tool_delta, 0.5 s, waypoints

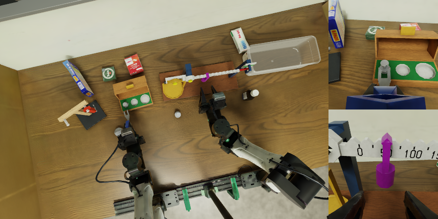R 173 771 150, -20 15 97, 98 3 19, 41. L -160 811 2, -30 34 89, 95 0 32, 14. Camera 935, -1 100 9, 100 1 0

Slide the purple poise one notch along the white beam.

R499499511498501501501 L500500500500500500486
